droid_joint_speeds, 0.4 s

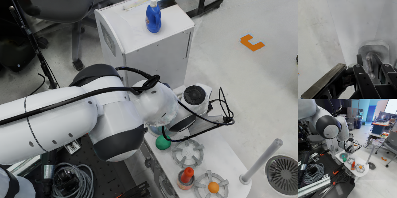R joints -6 85 15 -72 -15 173 -75, 717 122 61, 29 20 -93, -95 15 -27, 20. Camera 272 -329 1133, 23 48 -84, 90 -43 0

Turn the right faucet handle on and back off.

[0.00, 0.00, 0.00, 0.00, 0.00, 0.00, 0.00, 0.77]
